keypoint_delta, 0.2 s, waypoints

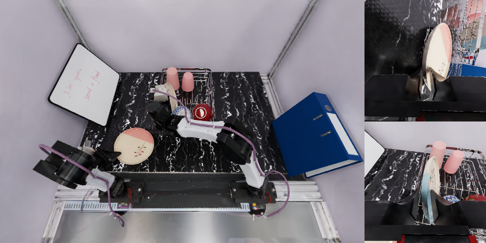R -108 671 513, -11 20 97, 99 -4 12, 29. L -350 834 299, 34 48 81, 55 -80 25, 15. Camera 854, -1 86 51, 100 1 0

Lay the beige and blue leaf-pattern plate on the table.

R500500500505500500496500499 L497499501491512496508487504
